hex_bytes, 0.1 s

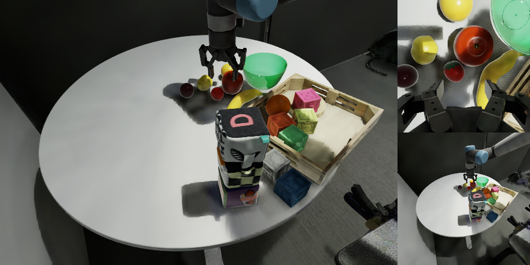R 41 447 678, 1 100 0, 95 -1 -32, 63. Camera 547, -6 72 70, 100 8 0

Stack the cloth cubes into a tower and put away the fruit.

8018068017FE8067F6441
